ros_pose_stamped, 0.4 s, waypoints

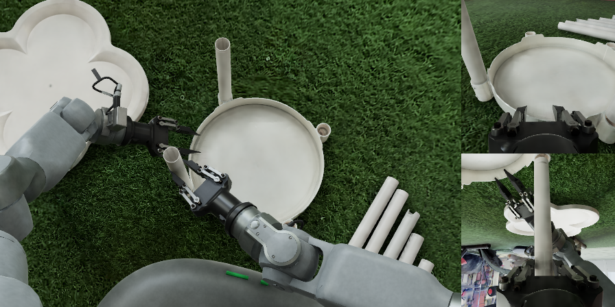R 350 204 247, 40 84 -37, -91 42 -2, 28. L 464 218 40, 28 -78 -56, -94 -34 0, 41. Camera 120 20 1244, 27 9 -96, 31 -95 0
right_pose: {position: {x: 0.3495, y: 0.2039, z: 0.2469}, orientation: {x: -0.450, y: 0.696, z: 0.293, w: 0.476}}
right_gripper: {position: 0.0278}
left_pose: {position: {x: 0.4640, y: 0.2181, z: 0.0403}, orientation: {x: 0.723, y: -0.508, z: 0.383, w: 0.269}}
left_gripper: {position: 0.0413}

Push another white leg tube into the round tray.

right_pose: {position: {x: 0.3492, y: 0.2027, z: 0.2415}, orientation: {x: -0.451, y: 0.697, z: 0.292, w: 0.475}}
right_gripper: {position: 0.0000}
left_pose: {position: {x: 0.4641, y: 0.2181, z: 0.0404}, orientation: {x: 0.723, y: -0.508, z: 0.384, w: 0.269}}
left_gripper: {position: 0.0420}
